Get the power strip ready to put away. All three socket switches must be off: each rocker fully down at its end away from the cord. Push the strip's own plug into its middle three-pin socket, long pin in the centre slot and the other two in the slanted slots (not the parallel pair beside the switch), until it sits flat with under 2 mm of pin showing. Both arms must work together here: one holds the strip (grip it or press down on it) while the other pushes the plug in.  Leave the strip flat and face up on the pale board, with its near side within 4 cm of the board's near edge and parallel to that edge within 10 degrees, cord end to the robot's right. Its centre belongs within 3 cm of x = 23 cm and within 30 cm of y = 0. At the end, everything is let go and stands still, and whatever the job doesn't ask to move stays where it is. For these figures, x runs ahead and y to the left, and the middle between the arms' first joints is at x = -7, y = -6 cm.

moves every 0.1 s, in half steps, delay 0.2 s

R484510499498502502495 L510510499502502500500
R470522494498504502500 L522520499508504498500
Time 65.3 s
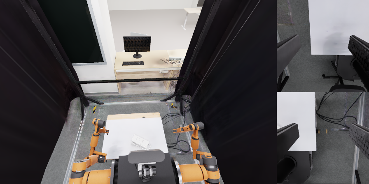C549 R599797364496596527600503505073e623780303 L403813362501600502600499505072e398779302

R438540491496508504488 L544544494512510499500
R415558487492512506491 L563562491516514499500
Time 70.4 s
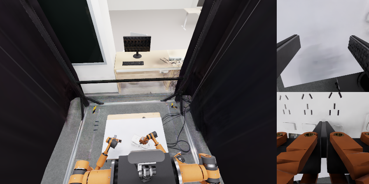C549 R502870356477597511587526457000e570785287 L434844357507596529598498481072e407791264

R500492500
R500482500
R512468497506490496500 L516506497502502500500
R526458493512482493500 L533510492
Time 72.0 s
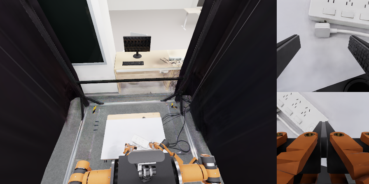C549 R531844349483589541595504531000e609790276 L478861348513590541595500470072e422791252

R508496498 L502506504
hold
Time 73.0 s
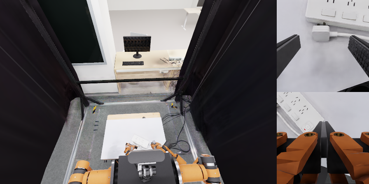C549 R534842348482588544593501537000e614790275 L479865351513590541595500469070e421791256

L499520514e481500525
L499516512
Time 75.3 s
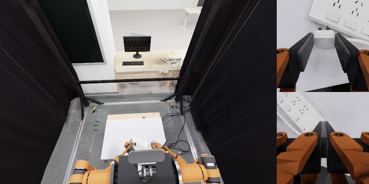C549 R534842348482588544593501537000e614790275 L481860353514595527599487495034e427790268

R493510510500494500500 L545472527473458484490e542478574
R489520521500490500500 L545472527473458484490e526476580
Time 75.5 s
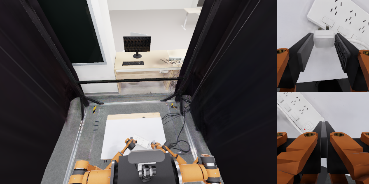C549 R534842348482588544593501537000e615790276 L484857356516597519598482512034e432788274

R479538545500478500500 L540472528473460484490
R470556562500468500500 L544472529473458482490
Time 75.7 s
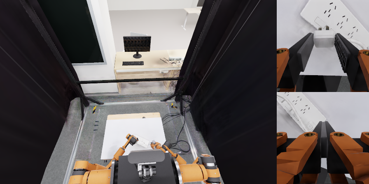C549 R533844349481588543592501540000e615790277 L488855357518597513594479526034e436786280

R472558567500472500500 L547472527473458482490e522468565
R471554560500476502500 L545472527473458484490e506470568
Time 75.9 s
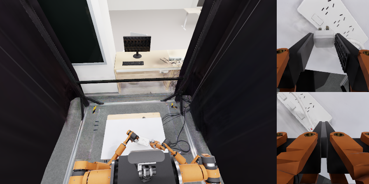C549 R529851356475588540585500552000e616788284 L493852361523597505585477547034e440782288

R471548552500482502500 L533478526477468489490
R471546544500490500500 L529480522481474489490
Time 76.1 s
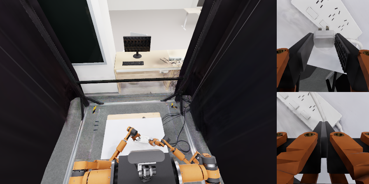C549 R528855361472588538581500558000e616788288 L497850362528596500578477559034e442780292

R474536531e469500516 L521486513488480491490e486488531
R479526521 L514492509494488496490e470498526
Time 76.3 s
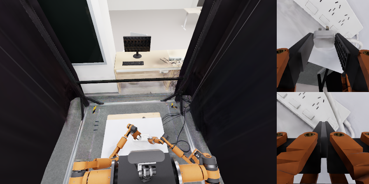C549 R525861367470588537578500563000e615787293 L500848365532595496569480569034e443777298

R485516513 L502498504
R492510508
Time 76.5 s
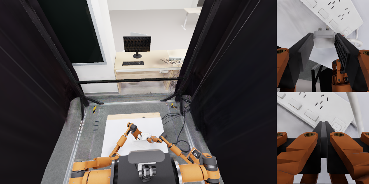C549 R523865369470588536577500564000e612787295 L502847365535594494564481575034e442776300

R496504504 Le479500513
Le479500513
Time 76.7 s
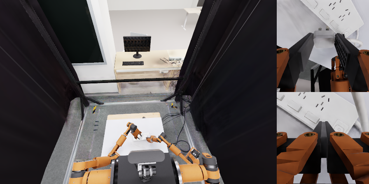C549 R521866371470588536577500564000e610787296 L502847366535594494563482575034e440776302

L496500502
hold
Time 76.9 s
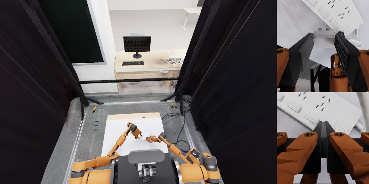C549 R521866371470588536577500564000e609787296 L503847366535594494563482575034e439776302

hold
hold
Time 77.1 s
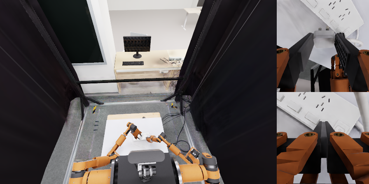C549 R521866371470588536577500564000e609787296 L502847366535594494563482575034e439776303

hold
hold
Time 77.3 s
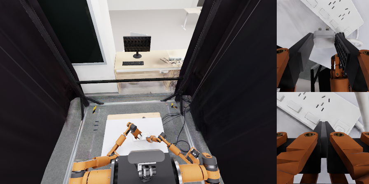C549 R521866371470588536577500564000e609787296 L502847366535594494563482575034e438776303

hold
hold
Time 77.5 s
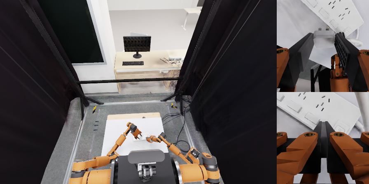C549 R521866371470588536577500564000e609787296 L502847366535594494563482575034e438776303

R498502506
R497502512
R495504518
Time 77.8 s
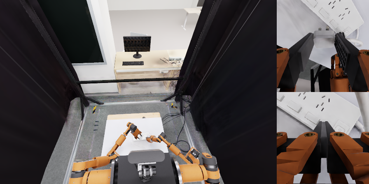C549 R521866371470588536577500564000e609787296 L502847366535594494563482575034e438776303

R493508522
R493508520
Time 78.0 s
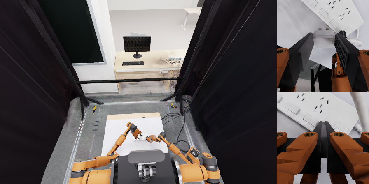C549 R521867373470588536577500564000e609786297 L502847366535594494563482575034e438776303

R495508516
R498506508
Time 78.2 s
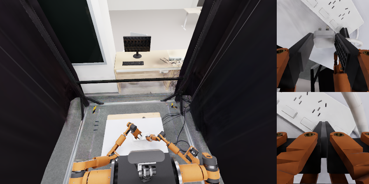C549 R520868375470588536577500564000e607786299 L502847366535594494563482575034e438776303

R498504502
hold
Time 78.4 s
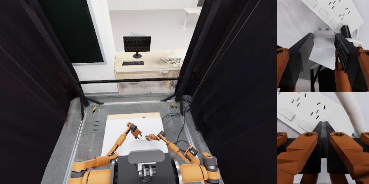C549 R520869376470588536577500564000e606786300 L502847366535594494563482575034e438776303

hold
hold
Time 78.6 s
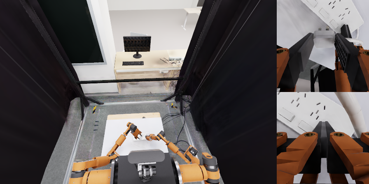C549 R520869376470588536577500564000e606786300 L502847366535594494563482575034e438776303

hold
R500502500
R500504500
R500504500
R500504500
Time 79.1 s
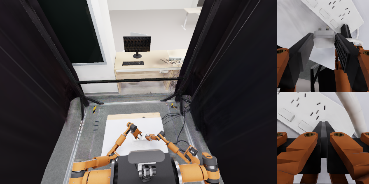C549 R520869377470588536577500564000e606786300 L502847366535594494563482575034e438776303

R500504498
R500504498
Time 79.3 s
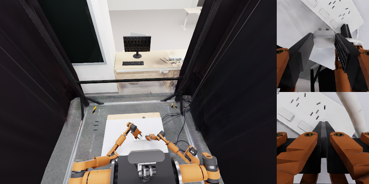C549 R520869377470588536577500564000e606786300 L502847366535594494563482575034e438776303

R500506500
R500500500
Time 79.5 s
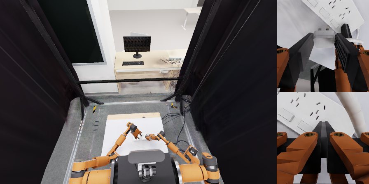C549 R519869377470588537577500564000e606786300 L502847366535594494563482576034e438776303

R500500500
R502504498
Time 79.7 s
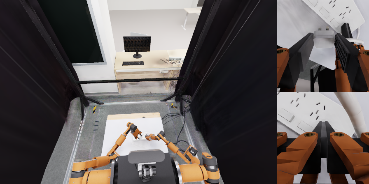C549 R519869377469588537577500564000e606786300 L502847366535594494563482576034e438776303

hold
hold
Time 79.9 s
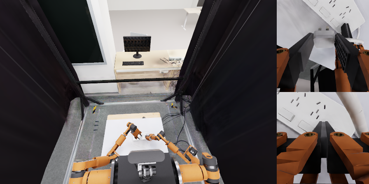C549 R519869377469588537577500564000e606786300 L502847366535594494563482576034e438776303

hold
L500504506496494496490
L499508510494486494490
L499514520489470489490
L499522526483458485490e461502512
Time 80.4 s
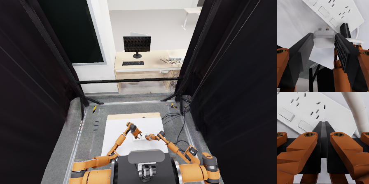C549 R519869377469588537577500564000e606786300 L502847367537593494559481578034e438776303

L498524530483454483490e451504513
L492524536483454483490
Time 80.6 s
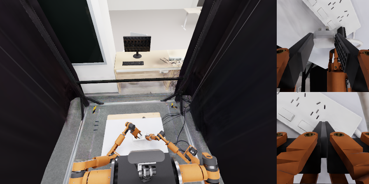C549 R519869377469588537577500564000e606786300 L503849369542591494549483586034e436777303

L496524534483452483490
L498524532483452483490
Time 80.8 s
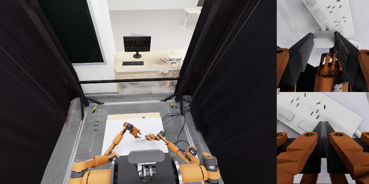C549 R519869377469588537577500564000e606786300 L502852373550586497528487595034e432777304

L496524530483458483490e470504502
L494524528485464485490e462502508
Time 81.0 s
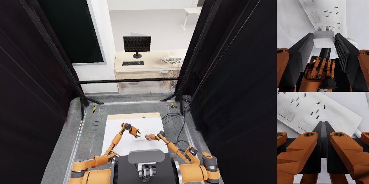C549 R519869377469588537577500564000e606786300 L502854377556583501510492599034e431778303

L491522524492476492490
L493518518494486496490
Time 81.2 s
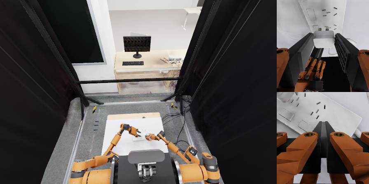C549 R519869377469588537577500564000e606786300 L502858379560580503496499600034e429778303

L495512510496494498490e479496515
L498504508e473496515
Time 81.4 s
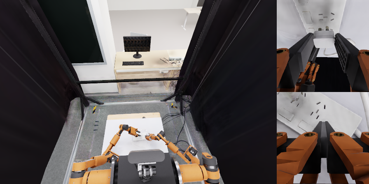C549 R519869377469588537577500564000e606786300 L502859380561579505492500600034e427778304

L496502504
hold
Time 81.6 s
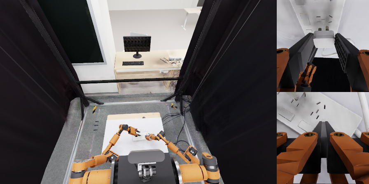C549 R519869377469588537577500564000e606786300 L502860381562578505490501600034e425777305

hold
hold
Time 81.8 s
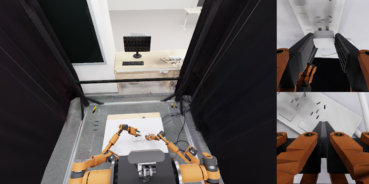C549 R519869377469588537577500564000e606786300 L502860381562579505491501600034e425777306

L496502502
L496504502
L494506504
L490508503e475498509
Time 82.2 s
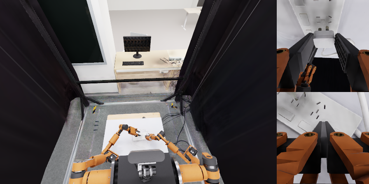C549 R519869377469588537577500564000e606786300 L501860382562578505490501600034e424777306

L490508503e471498510
L488508505
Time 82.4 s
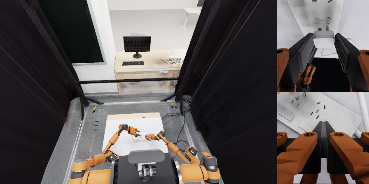C549 R519869377469588537577500564000e606786300 L501861382562578506490501600034e423777307

L494504504
L496502502
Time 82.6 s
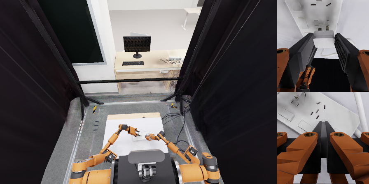C549 R519869377469588537577500564000e606786300 L500861382562578505490501600034e421777308

hold
Le488500503
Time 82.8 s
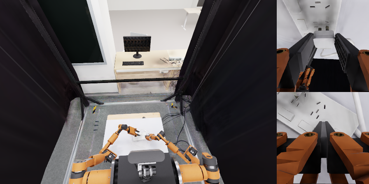C549 R519869377469588537577500564000e606786300 L499862383562578505490501600034e421776308

Le488500503
hold
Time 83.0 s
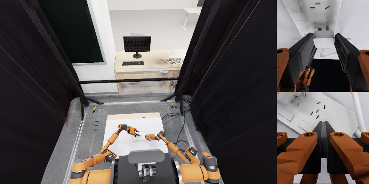C549 R519869377469588537577500564000e606786300 L499862383562578505490501600034e420776308

hold
hold
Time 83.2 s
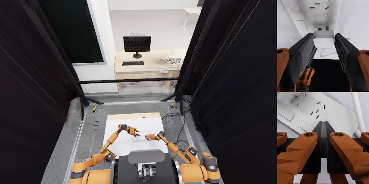C549 R519869377469588537577500564000e606786300 L499862383562578506490501600034e420776309

hold
hold
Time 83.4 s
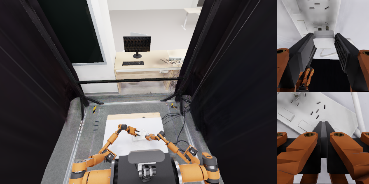C549 R519869377469588537577500564000e606786300 L499862383562578506490501600034e420776309

hold
hold
